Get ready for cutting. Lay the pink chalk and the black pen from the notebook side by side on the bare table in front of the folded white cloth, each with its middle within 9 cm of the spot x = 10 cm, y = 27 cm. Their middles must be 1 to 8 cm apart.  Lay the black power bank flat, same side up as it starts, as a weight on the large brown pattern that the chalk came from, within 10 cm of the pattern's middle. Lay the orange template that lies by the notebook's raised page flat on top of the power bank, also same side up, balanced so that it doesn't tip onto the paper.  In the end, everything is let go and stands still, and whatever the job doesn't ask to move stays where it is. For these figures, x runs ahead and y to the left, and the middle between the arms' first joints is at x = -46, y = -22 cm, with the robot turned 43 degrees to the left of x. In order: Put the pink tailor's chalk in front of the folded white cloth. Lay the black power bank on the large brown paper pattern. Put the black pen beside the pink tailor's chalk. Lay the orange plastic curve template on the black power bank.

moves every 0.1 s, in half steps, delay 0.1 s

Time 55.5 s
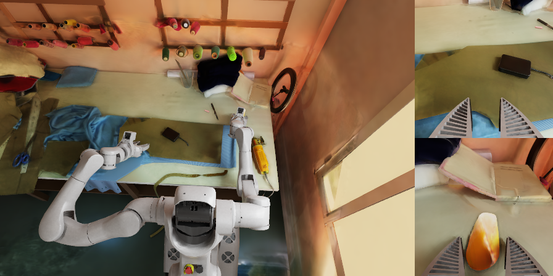C559 R553804476521564574596499474072e538773340 L408779406516576562597500475048e359712282

R500506498
R502506499
R500508498
R500500500
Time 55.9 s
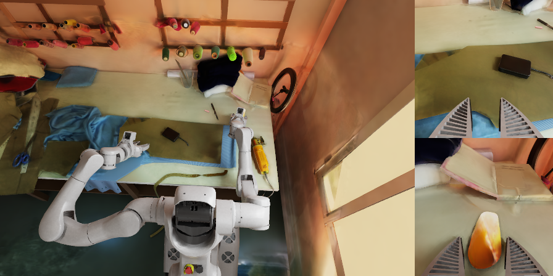C559 R553804476520564574597500474072e537774339 L408779406516576562597500475048e359712282

hold
hold
hold
hold
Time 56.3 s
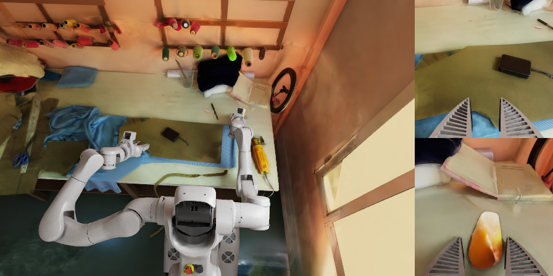C559 R553804476520564574597500474072e537773340 L408779406516576562597500475048e359712282

R502502500500500500470
R502504500500500500470
R502504499500500500487
R502504499500500500493
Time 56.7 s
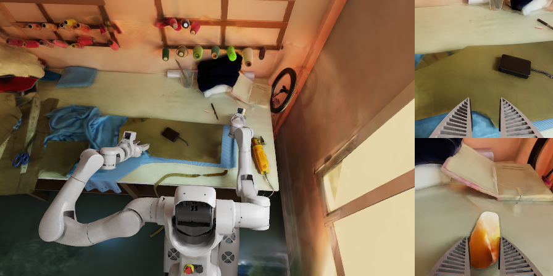C559 R553804476520564574597500474050e538773340 L408779406516576562597500475048e359712282

R500504498500500500493
R500504498500500500493
R498490500500496500490
R494476499500490500490
R488460499500482500490
R487450503502480500490
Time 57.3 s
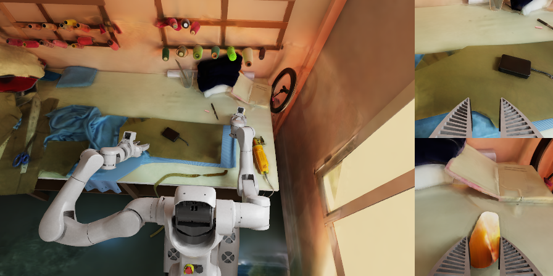C559 R552802475516565574598500479050e539773340 L408779406516576562597500475048e359712282

R495464503502488500490
R500484502
R496496501
R495496503
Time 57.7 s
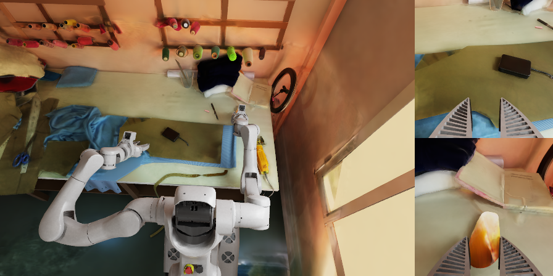C559 R551797475512565575599499485050e542772342 L408779406516576562597500475048e359712282

R495496503
R498496501
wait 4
R480494497500490500490
R461486492500480500490
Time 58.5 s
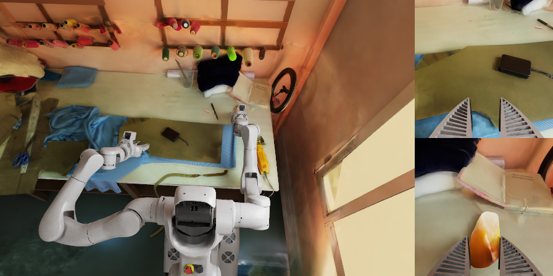C559 R550796475509564576599500487050e544772343 L408779406516576562597500475048e359712282

R447482489500474498490
R450480486501472496490
R466486489501480496490
R467486490499482496490
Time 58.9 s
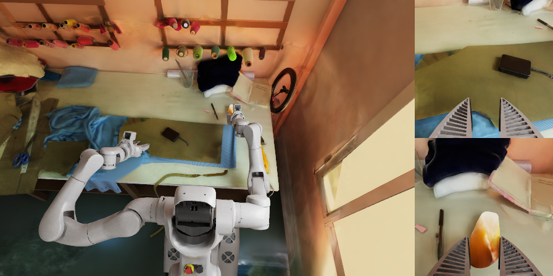C559 R538792473495564577600501505050e553771343 L408779406516576562597500475048e359712282

R442486484499474498490e554484507
R458486488500478498490e552484505
R460484488502480499490
R444486484500478498490
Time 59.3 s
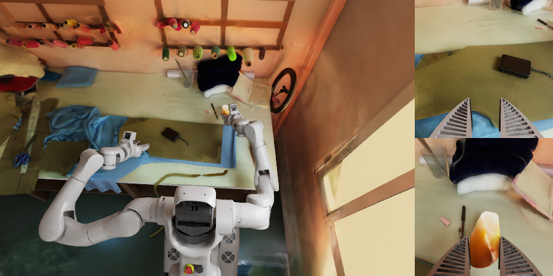C559 R528790470483565574598500522050e562768344 L408779406516576562597500475048e359712282

R438486483500478500490
R439488479500478500490e544478507
R436492476500478498490e548476506
R450486484502480499490
